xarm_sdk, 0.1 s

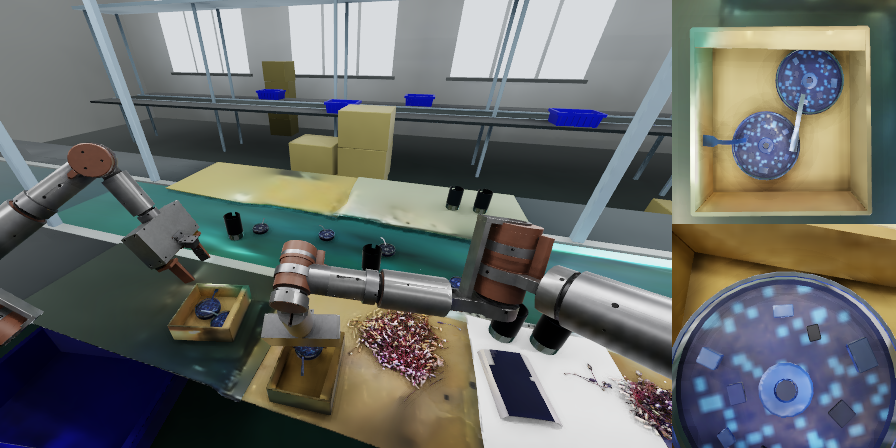R 540 62 59, 42 -2 -91, -3 -100 1, 66. L 653 337 189, -3 -42 -91, -100 6 0, 71. Base. Camera 146 0 618, 85 0 -52, 0 -100 0
right.set_servo_cartesian([540.1, 61.6, 59.4, 179.5, -24.7, -1.3])
right.set_gripper_position(778)
left.set_servo_cartesian([652.7, 337.0, 188.7, 180.0, -24.7, -93.5])
left.set_gripper_position(839)
base.move(0.0, 0.0, 0.0)

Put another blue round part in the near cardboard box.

right.set_servo_cartesian([542.3, 61.5, 49.6, 179.6, -24.7, -1.2])
right.set_gripper_position(771)
left.set_servo_cartesian([652.6, 336.7, 188.7, 180.0, -24.7, -93.4])
left.set_gripper_position(850)
